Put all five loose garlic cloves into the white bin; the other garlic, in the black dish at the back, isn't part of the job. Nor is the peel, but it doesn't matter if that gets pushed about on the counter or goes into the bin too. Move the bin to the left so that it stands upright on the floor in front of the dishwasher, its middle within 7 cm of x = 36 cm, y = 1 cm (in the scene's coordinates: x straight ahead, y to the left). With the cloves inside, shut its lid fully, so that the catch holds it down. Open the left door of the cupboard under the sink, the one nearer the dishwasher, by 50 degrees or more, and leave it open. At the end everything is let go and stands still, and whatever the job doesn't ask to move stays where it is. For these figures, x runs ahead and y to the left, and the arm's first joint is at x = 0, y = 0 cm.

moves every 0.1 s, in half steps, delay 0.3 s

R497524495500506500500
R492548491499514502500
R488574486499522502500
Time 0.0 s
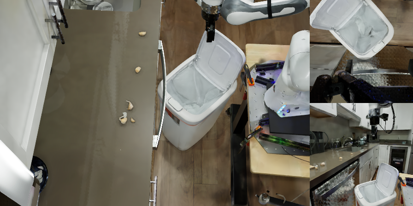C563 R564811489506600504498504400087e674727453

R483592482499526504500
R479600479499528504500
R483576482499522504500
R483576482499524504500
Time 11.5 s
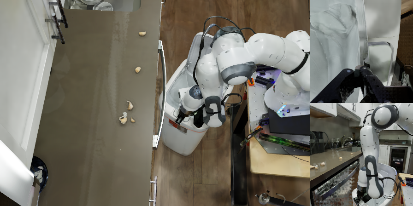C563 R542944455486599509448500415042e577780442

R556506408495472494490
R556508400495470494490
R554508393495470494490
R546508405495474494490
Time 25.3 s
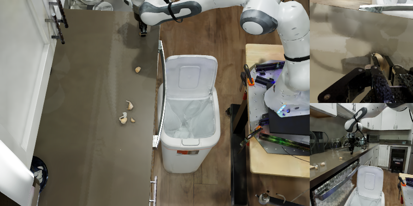C563 R496851520500600499510499400016e600747471

R529424488
R554398475
R576412459
R595436444
R609466433
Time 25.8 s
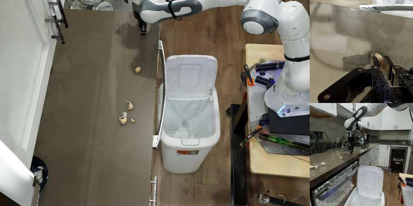C563 R496848519501600499510499401016e600747471

R616490429
R614500431
R611504434
R584504451
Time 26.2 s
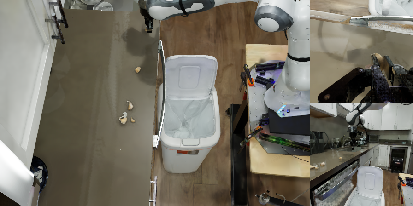C563 R505836513502600499510499401016e610738467

R582508450503502505490
R584512446503500505490
R588518439503500505490
R589530436505500506490
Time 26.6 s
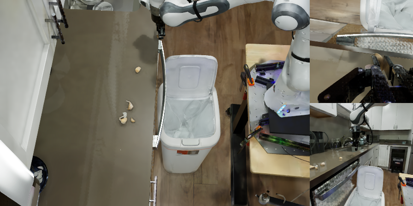C563 R517836504504600498510498401016e621732463

R588540433504500508490
R586548432504500508490
R566538449502500507490
R560544454502502507490
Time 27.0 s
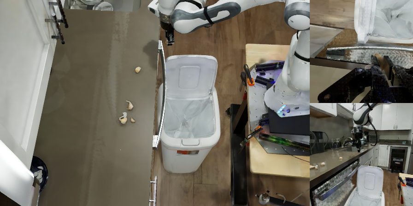C563 R526839498505600498510498401016e628729461

R556552455502502507490
R557564451502502507490
R546550460504500508490
R544556459502496507490
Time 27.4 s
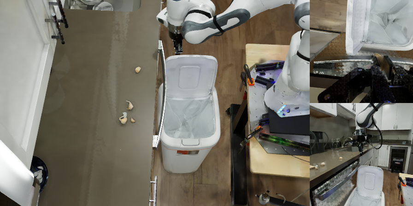C563 R535846490505600498510498401016e634727459

R544560459502494507490
R548572454502492507490
R538556464502494507490
R537564463502492507490
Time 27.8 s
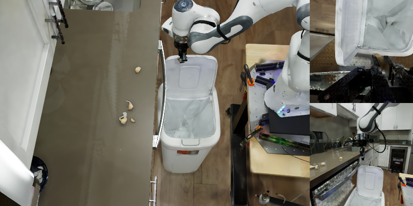C563 R540855485506600499511498401016e635726458

R533570466501490504490
R535584463501486504490
R528570471501488504490
R527574468501486504490
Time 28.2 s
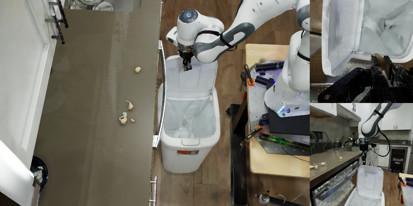C563 R545862480505600499514498401016e635726458

R527578468498486506490
R528588465498484506490
R523570472498488506490
R524574470498490506490
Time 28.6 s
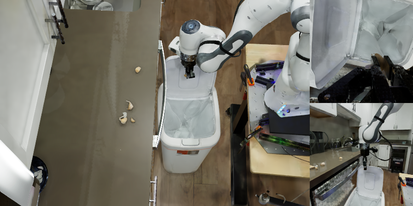C563 R548873476506600500519499402016e629728457

R522578469496488505490
R526588464496486505490
R522570471497490503490
R521574473499490504490
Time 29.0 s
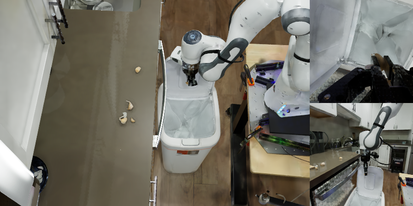C563 R551883472506600500526499403016e622731457

R521578473498490506490
R520588470498488506490
R518568476498490506490
R520574477497490503490
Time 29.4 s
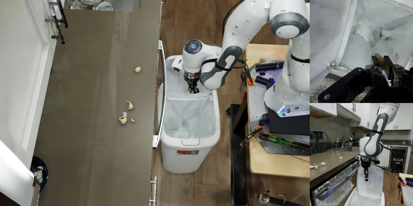C563 R553893469507600500530498405016e614734457

R515576478499488504490
R512586474498486506490
R508568481498490506490
R510574480498490506490
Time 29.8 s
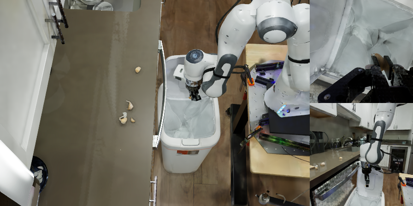C563 R556905464508600500536497407016e604741457

R508578480499488504490
R510586476499486504490
R508568481499490504490
R508572480498488506490
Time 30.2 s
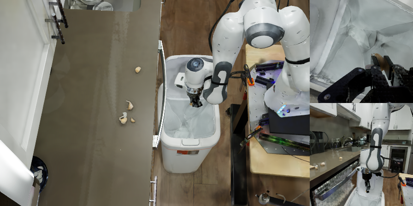C563 R557915462508600500541496409016e597747458

R507578479500486506490
R509586478500484506490
R506566481500488506490
R508568481500488506490
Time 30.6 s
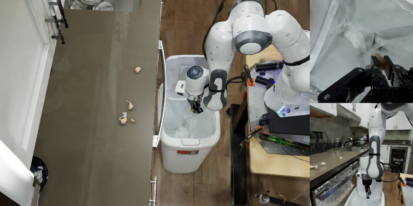C563 R559927458509600499546495411016e588758457

R505562485500488506490
R504560487500486506490
R504554487500488506490
R503546490500490506490
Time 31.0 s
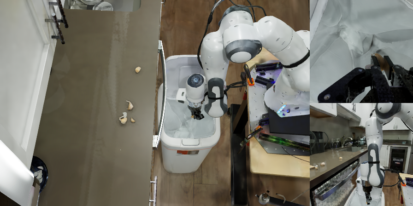C563 R561938455509600499550495414016e582768455

R500536492500490506490
R499528496500492506490
R499520497500492506490
R499516497500494506490
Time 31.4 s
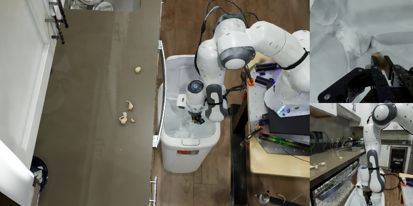C563 R562946452510600499554494416016e578775454

R501514498500494506490
R501514498500494506490
R501512496500492508490
R501508498500494508490
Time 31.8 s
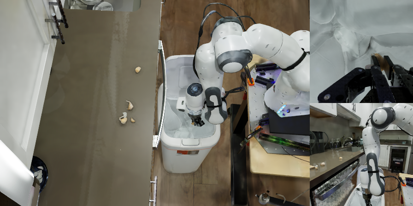C563 R562950451510599499555494417016e576780453

R500502500500494508490
R499498502500496506490
R497494501500496506490
R499492502500496506490
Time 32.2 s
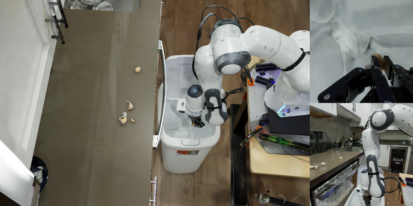C563 R562952451510599499556494418016e576782453

R499492502500496506490
R504492501
R508492502
R508494502
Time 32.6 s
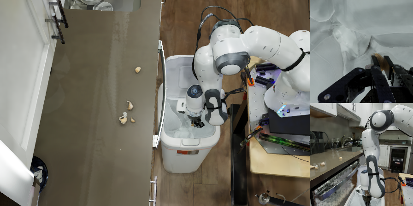C563 R562953451509600499557494418016e575783453

R506494502
R501494503
R499494502
R499496502
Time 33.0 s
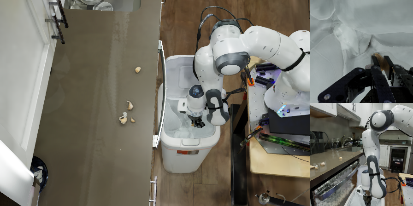C563 R562953451507600499558495419016e575783453

R499496502
R499496502
R500496500
R500496500
R500496500
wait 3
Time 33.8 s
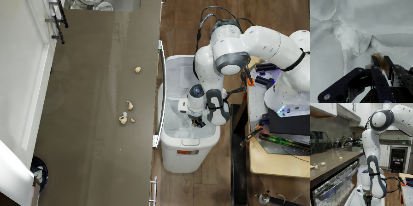C563 R562952451507600499558495419016e575783453

hold
hold
R500500500500502500540
R500500500500502500540
R500500500500500500540
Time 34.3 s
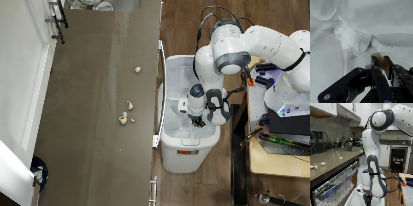C563 R562952451507600499558496419016e576782453

R501500498500500500536
R501500498500500500527
R501500498500500500518
R500500500500500500509
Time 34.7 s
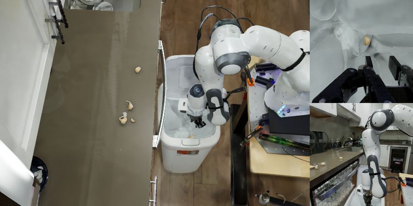C563 R562952451507600499558496419038e576782453

hold
hold
hold
hold
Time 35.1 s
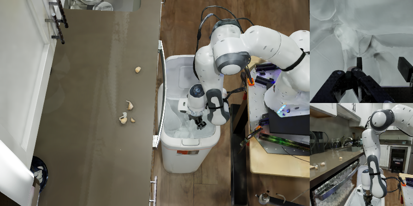C563 R562952451507600499558496419061e576782453

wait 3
R493454502
R486408506
R480364511500498500500
R481336513
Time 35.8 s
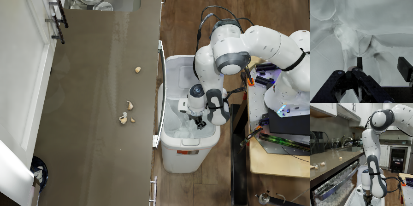C563 R562952451507600499558496419060e576782453

R485322514501498498500
R491320516
R495322517499498497500
R495326517498496499500
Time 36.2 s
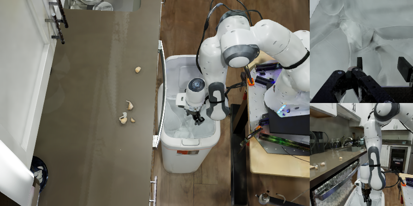C563 R557936452505600500559497419060e582767453

R493328517
R489330515
R485330514498494499500
R481332515498494499500
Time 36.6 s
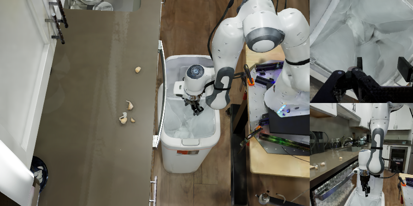C563 R554915454504600500559498420060e596748454

R474334515497494501500
R471336514
R460340513497496501500
R451342510
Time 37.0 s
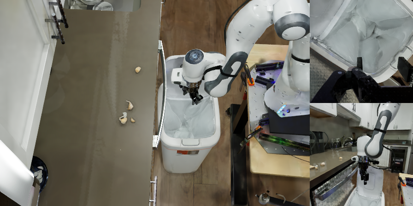C563 R550888457504600501561498421060e618733455

R438348512496490501500
R427354513494486500500
R411364516494478500500
R398374519492474498500
